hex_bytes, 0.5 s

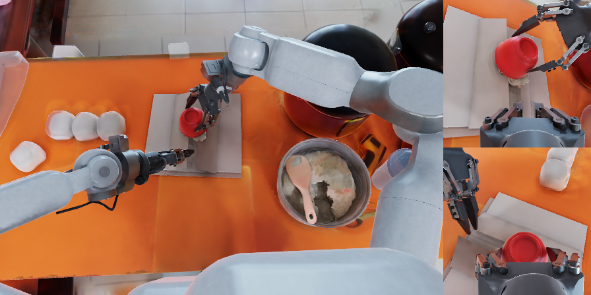R -85 877 382, -48 86 -18, -37 -1 93, 78. L -90 870 280, 57 71 41, 80 -60 -7, 19. Camera 964, 0 95 32, 100 0 0

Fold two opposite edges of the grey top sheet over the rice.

7FF8027FD8008008003237CA8307A68517FD823C6E
